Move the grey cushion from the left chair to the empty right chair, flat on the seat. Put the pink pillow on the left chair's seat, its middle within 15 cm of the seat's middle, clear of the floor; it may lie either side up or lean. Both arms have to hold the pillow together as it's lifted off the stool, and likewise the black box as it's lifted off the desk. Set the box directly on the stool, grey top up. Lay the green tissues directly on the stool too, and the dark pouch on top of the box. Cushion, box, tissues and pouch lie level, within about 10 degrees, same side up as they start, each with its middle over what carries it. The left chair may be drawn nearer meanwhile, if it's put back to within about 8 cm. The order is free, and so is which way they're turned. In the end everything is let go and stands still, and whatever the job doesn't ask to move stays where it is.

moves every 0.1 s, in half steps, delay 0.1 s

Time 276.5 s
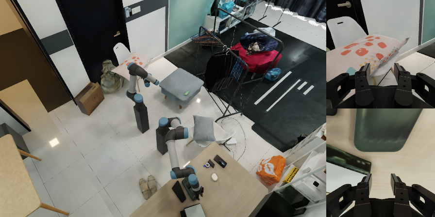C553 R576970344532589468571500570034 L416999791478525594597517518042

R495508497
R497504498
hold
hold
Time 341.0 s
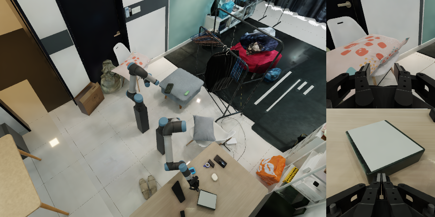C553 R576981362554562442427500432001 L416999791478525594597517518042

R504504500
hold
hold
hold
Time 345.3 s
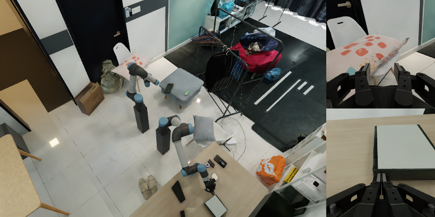C553 R611981354542561433415500447001 L416999791478525594597517518042

R505502496
R504502498
R505502496
R504502498
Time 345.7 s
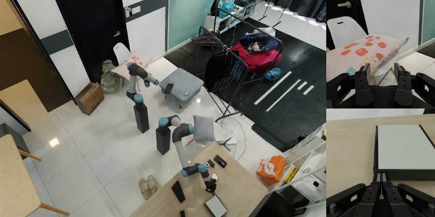C553 R612981354541562433415500448001 L416999791478525594597517518042

R504502498500502500499
R504502498
R505502496
R505500496
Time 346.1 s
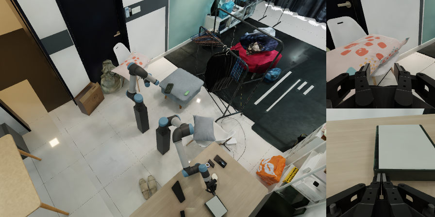C553 R613981353540562432414500449001 L416999791478525594597517518042

R504500498
R504502498
R504502498
R504502498
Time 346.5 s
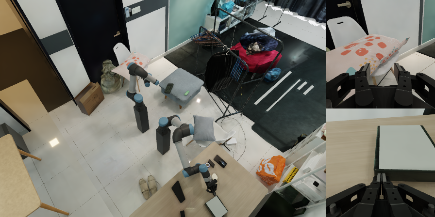C553 R614981353540562432414500449001 L416999791478525594597517518042

hold
hold
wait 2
R498480503
R495438508
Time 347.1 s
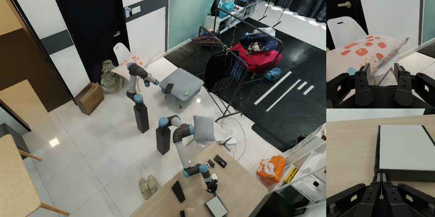C553 R615981353540562433414500449001 L416999791478525594597517518042

R494418510
R496440507
R496474502
R497488501
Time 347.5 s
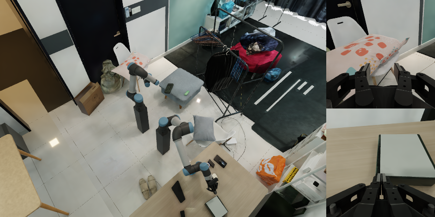C553 R614972354540562433414500449001 L416999791478525594597517518042

R497490501
R498488499
R498488499
R498492499
R497496501
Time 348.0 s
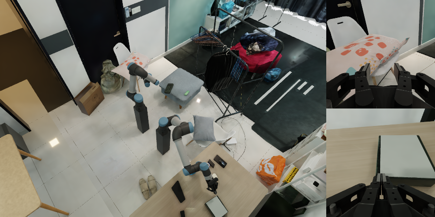C553 R614972354540562433414500449001 L416999791478525594597517518042

hold
hold
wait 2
R502498489498502499499
R504498464
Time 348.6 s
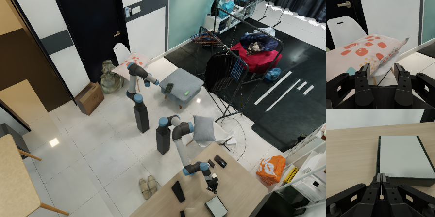C553 R614971354540562432414500449001 L416999791478525594597517518042

R506498431495504497499
R506502404495504497499
R505506392493506496499
R500514396495506497499
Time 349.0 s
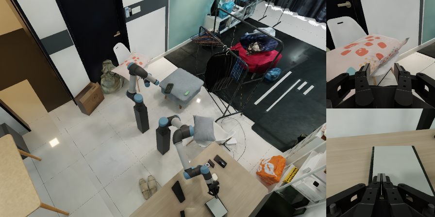C553 R615969342540558429413500450001 L416999791478525594597517518042

R497516408495504497499
R495518430495504497499
R496518455
R497518479
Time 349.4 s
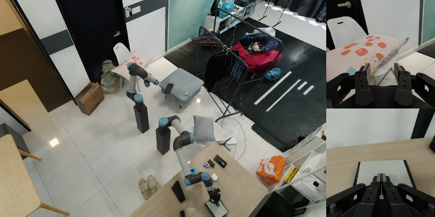C553 R615969326540554426412500453001 L416999791478525594597517518042

R497516493
R498514499
R500514500
R501510498
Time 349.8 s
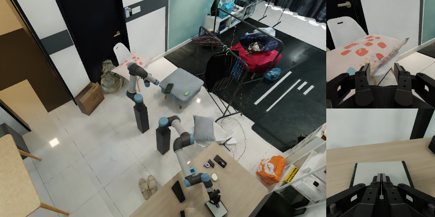C553 R614970325539554426412500453001 L416999791478525594597517518042

R501510498
R500508500
R500508500
R500504500
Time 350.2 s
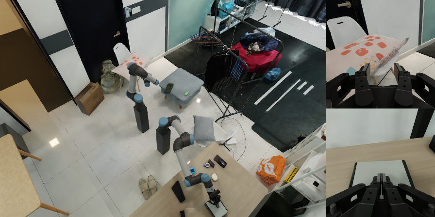C553 R614971325539554426412500453001 L416999791478525594597517518042

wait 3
R500504500
R500508500
R500512500
R500514500
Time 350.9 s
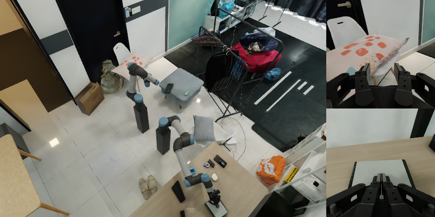C553 R614971325539554426412500453001 L416999791478525594597517518042

R500514500
R500514500
R500512500
R500512500
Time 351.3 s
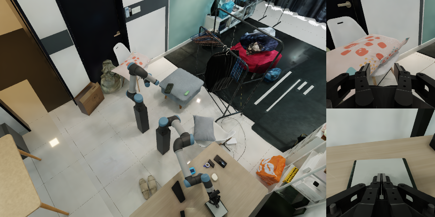C553 R614973325539554426412500453001 L416999791478525594597517518042

R500512500
R500514500
R500514500
R500512500
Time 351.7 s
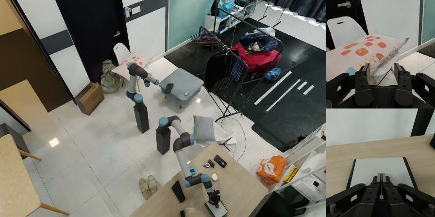C553 R614974325539554426412500453001 L416999791478525594597517518042

R500512500
R500512500
R500512500
R500512500
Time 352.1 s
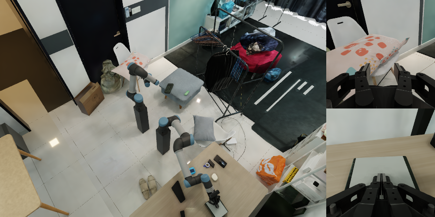C553 R614975325539554426412500453001 L416999791478525594597517518042

R500512500
R500514500
R500510500
R500508500
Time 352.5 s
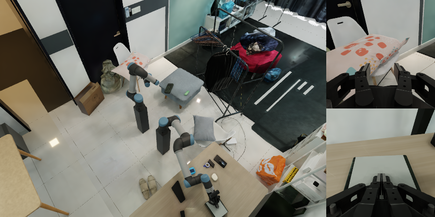C553 R614975325539554426412500453001 L416999791478525594597517518042

R500508500
R500508500
R500508500
R500508500
R500508500
R500508500
R500508500
R500508500
R500508500
R500508500
R500508500
R500508500
R497508501
R495508504
R491506506
R487506509
R482506510
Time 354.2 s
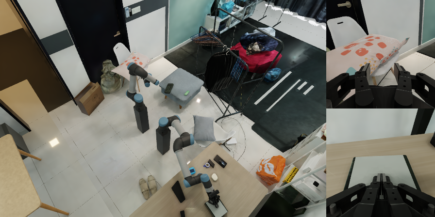C553 R614975325539554425412500453001 L416999791478525594597517518042

R478504512
R475504513
R475504513
R475504513
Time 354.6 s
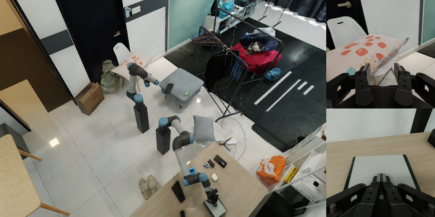C553 R611975328540554426412500453001 L416999791478525594597517518042

R474504512
R474504512
R473504513
R474504514
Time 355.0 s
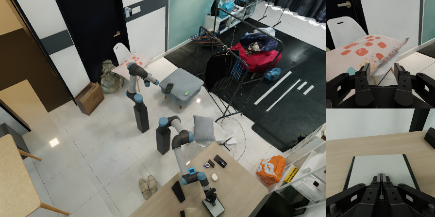C553 R607975330540554426412500453001 L416999791478525594597517518042

R474504514
R475504513
R474504512
R474504512
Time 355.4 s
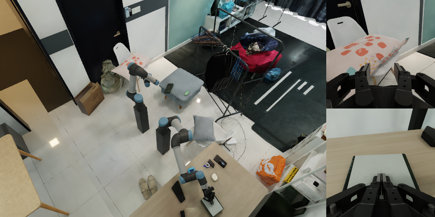C553 R603975332540554426412500453001 L416999791478525594597517518042

R474504512
R475504513
R475504513
R474504514
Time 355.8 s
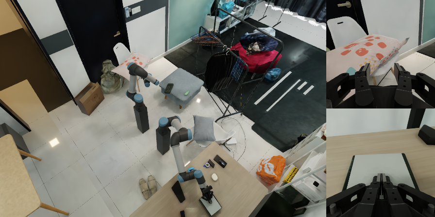C553 R600975335540554426412500453001 L416999791478525594597517518042

R473504513
R474504514
R475504513
R475504513
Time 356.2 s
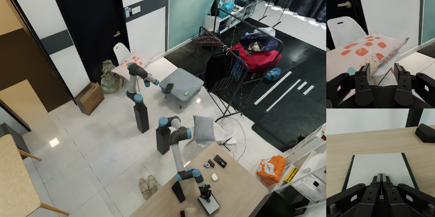C553 R596975337540554426412500453001 L416999791478525594597517518042

R474504512
R473504513
R474504514
R474504514
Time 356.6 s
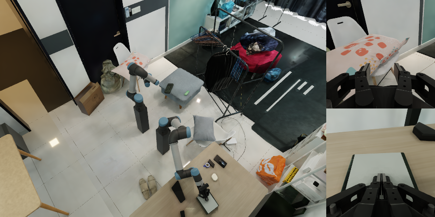C553 R592975340540554426412500453001 L416999791478525594597517518042

R475504513
R474504512
R475504513
R474504514
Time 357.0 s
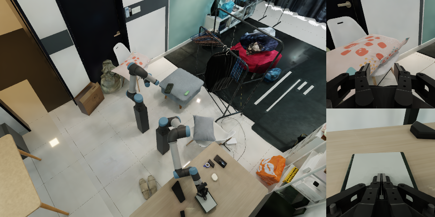C553 R589975342540554426412500453001 L416999791478525594597517518042

R474504514
R474504514
R474504514
R474504514
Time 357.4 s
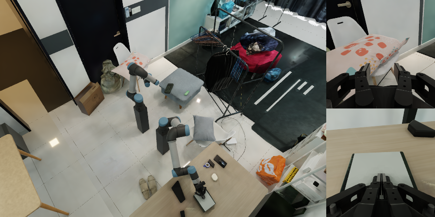C553 R585976344540554426412500453001 L416999791478525594597517518042

R474504514
R475504513
R475504513
R475504513
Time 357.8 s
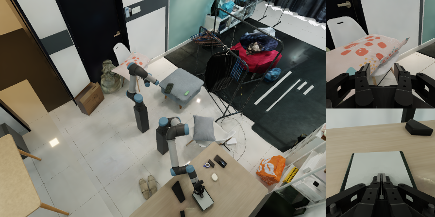C553 R581976347540554426412500453001 L416999791478525594597517518042

R473504513
R473504513
R474504514
R474504514
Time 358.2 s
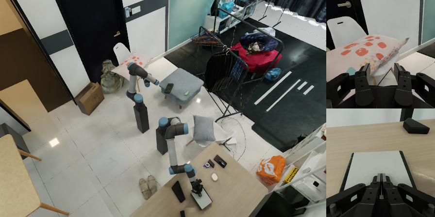C553 R578976349540554426412500453001 L416999791478525594597517518042

R474504514
R474504514
R475504513
R482504510
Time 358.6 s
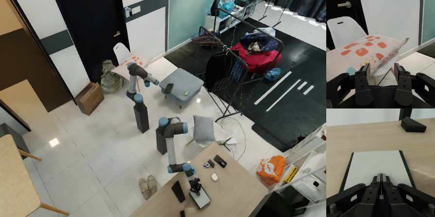C553 R574976351540554426412500453001 L416999791478525594597517518042

R483504508
R483504508
R482504510
R483504508
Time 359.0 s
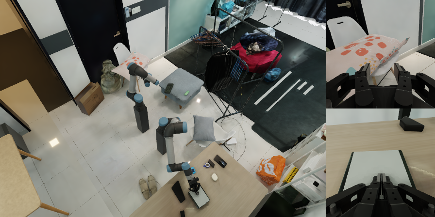C553 R572976353540554426412500453001 L416999791478525594597517518042

R485504509
R483504508
R486504508
R487504506
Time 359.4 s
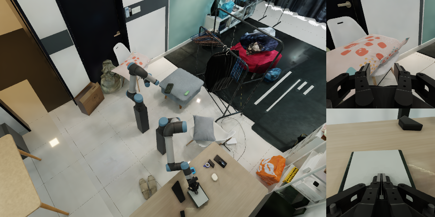C553 R570976354540554426412500453001 L416999791478525594597517518042

R487504506
R487504506
R489504507
R490504505
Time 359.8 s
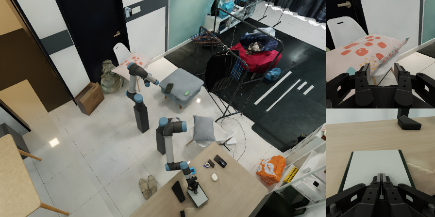C553 R568976355540554426412500453001 L416999791478525594597517518042

R490504505
R491504504
R491504504
R491504504
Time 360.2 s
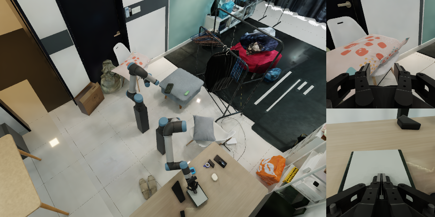C553 R568976356540554426412500453001 L416999791478525594597517518042

R490504505
R490504505
R490504505
R491504504
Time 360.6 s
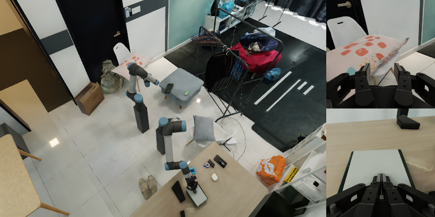C553 R567976356540554426412500453001 L416999791478525594597517518042

R491504504
R491504504
R491504504
R492504505
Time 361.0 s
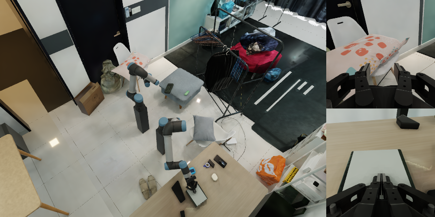C553 R566976357540554426412500453001 L416999791478525594597517518042

R493504503
R494504501
R494504501
R494504501
R494504501
R496504500
R496504500
R496504500
R496504500
R496504500
R496504500
R496504500
R496492500
R494470501
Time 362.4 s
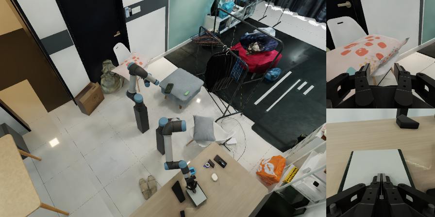C553 R566976357540554426412500453001 L416999791478525594597517518042

R494460501
R497466501
R498480499
R498486499
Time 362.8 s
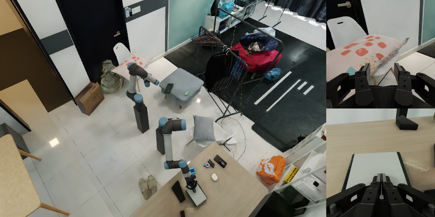C553 R565972357539555426412500453001 L416999791478525594597517518042

R498486499
R498486499
R498488499
R500492500
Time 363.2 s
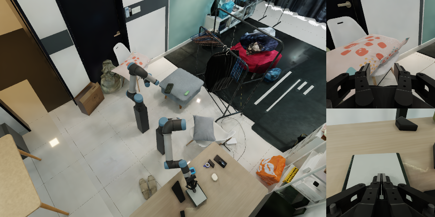C553 R565971357539555426412500453001 L416999791478525594597517518042

R500496500
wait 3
R502500494
R508500479503500502499
R517502459508498503499
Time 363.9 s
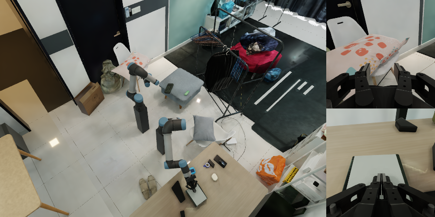C553 R565970357539555426412500453001 L416999791478525594597517518042

R529506440511498505499
R537510426513498506499
R545510422516498508499
R549512422518496509499
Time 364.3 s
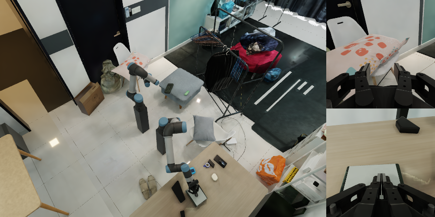C553 R570969344538561430412500453001 L416999791478525594597517518042

R552512429520496510499
R552514436520496510499
R552514448520496510499
R549516460517496511499
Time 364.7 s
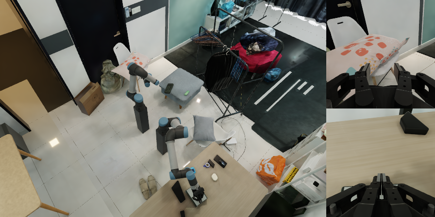C553 R577969333535570438413500451001 L416999791478525594597517518042

R546516472515496510499
R540516482514498509499
R530516490510498506499
R521516497507498504499
